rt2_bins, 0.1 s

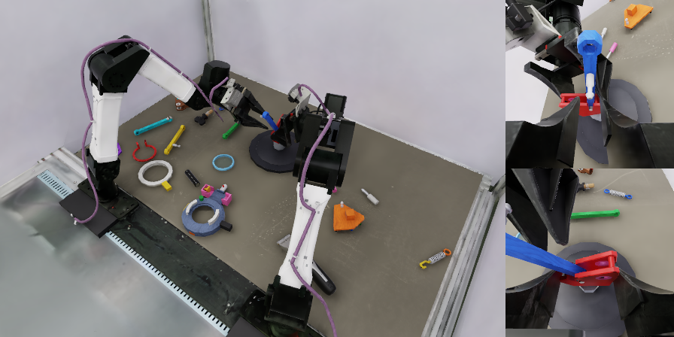R 459 17 100, 0 97 -26, 100 0 0, 70. L 417 42 146, 12 -98 -12, -85 -4 -53, 28. Camera -230 -399 776, 54 42 -73, 60 -80 -1

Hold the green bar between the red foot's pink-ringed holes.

0 128 128 128 128 128 128 170 128 134 126 130 137 138 173
